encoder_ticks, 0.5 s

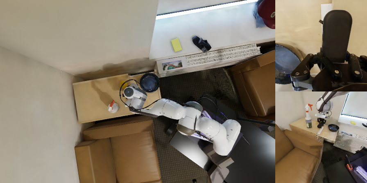R joints 8 58 4 -73 -4 132 55, 732 145 50, 1 1 -100, 70 71 2, 62. Camera 624 148 1579, 5 -4 -100, -81 -58 -2
2143,2712,2090,1218,2006,3548,2678,62

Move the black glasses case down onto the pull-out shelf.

2141,2671,2091,1158,2009,3562,2681,22
